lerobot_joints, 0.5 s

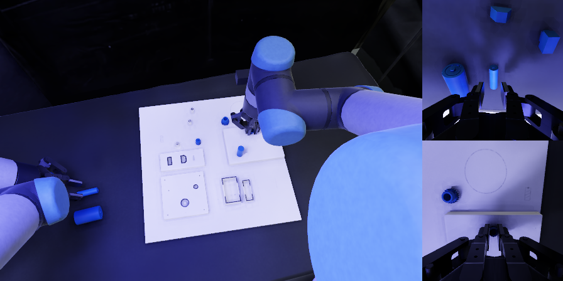R joints -191 -75 123 -138 -90 -4, 486 -207 43, 0 0 -100, -12 -99 0, 12. L joints -180 -75 130 -144 -120 -88, 433 264 52, -1 -50 -87, 100 -2 0, 25. Camera 146 8 748, 43 -12 -90, -26 -97 1
{"right_j1.pos": -191.0, "right_j2.pos": -74.8, "right_j3.pos": 123.5, "right_j4.pos": -138.5, "right_j5.pos": -89.9, "right_j6.pos": -4.2, "right_grip.pos": 14, "left_j1.pos": -179.8, "left_j2.pos": -75.3, "left_j3.pos": 129.7, "left_j4.pos": -143.6, "left_j5.pos": -119.8, "left_j6.pos": -88.4, "left_grip.pos": 30}

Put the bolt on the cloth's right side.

{"right_j1.pos": -191.2, "right_j2.pos": -77.8, "right_j3.pos": 122.7, "right_j4.pos": -135.3, "right_j5.pos": -89.8, "right_j6.pos": -4.4, "right_grip.pos": 0, "left_j1.pos": -197.4, "left_j2.pos": -77.4, "left_j3.pos": 123.5, "left_j4.pos": -136.0, "left_j5.pos": -111.1, "left_j6.pos": -73.5, "left_grip.pos": 30}
